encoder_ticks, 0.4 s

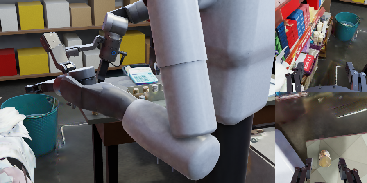R joints 80 15 -108 -69 87 50 -1, 499 -8 67, 18 25 -95, 81 -58 0, 46. L joints 22 8 -3 -120 -8 24 -7, 464 215 178, 94 -16 -29, -16 -99 2, 72. Camera -447 791 569, 63 -68 -37, -73 -68 0
2964,2220,824,1266,3041,2617,2042,46,2298,2135,2019,685,1960,2323,1964,72

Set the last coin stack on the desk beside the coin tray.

2954,2210,816,1286,3034,2603,2052,46,2298,2135,2019,685,1960,2323,1964,72
